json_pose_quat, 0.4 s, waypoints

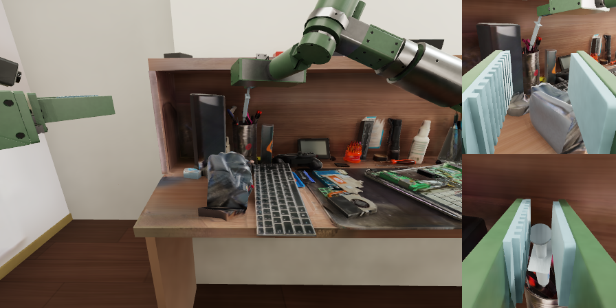R 722 -61 276, 96 24 -16, 23 -97 -4, 12. L 402 180 248, 81 -58 0, -58 -81 0, 31. Camera 124 3 272, 95 -1 -33, -2 -100 -1
{"right": {"position": [0.722, -0.061, 0.276], "rotation": [0.090, -0.758, -0.077, -0.641], "gripper": 0.012}, "left": {"position": [0.402, 0.180, 0.248], "rotation": [0.215, 0.672, -0.216, 0.675], "gripper": 0.031}}

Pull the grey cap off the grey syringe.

{"right": {"position": [0.753, -0.054, 0.232], "rotation": [0.080, -0.814, -0.081, -0.570], "gripper": 0.007}, "left": {"rotation": [0.215, 0.672, -0.215, 0.675], "gripper": 0.029}}
